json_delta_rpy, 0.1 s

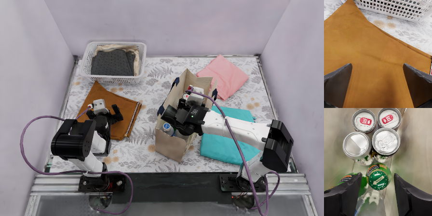R 254 -78 178, 80 -22 -56, -27 -96 0, 49. L 341 309 70, 97 13 -19, 16 -97 17, 86. Camera -193 39 971, 52 0 -86, 0 -100 -1

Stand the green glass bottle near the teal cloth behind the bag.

{"right": {"grip": 0.58}}
